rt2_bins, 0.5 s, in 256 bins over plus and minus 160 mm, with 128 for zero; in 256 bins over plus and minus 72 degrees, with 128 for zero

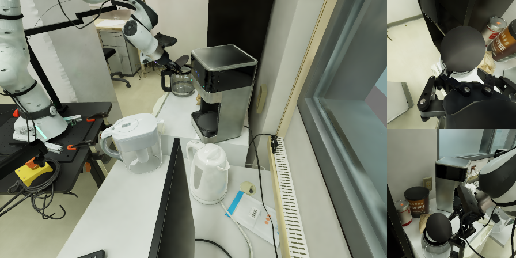R 583 318 161, 48 44 -76, 71 -70 5, 88. Camera 669 -717 645, 1 75 -66, 100 -1 0

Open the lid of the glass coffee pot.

0 132 134 127 127 128 145 1
